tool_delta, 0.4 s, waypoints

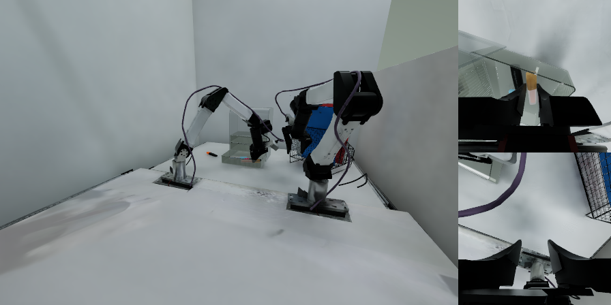R 309 246 839, -3 89 46, 100 0 6, 59. L 152 362 1047, 24 95 17, -12 20 -97, 21. Camera 399, 0 29 96, 100 0 0

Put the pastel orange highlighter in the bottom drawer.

R500500500500500500501 L499501500499499500515
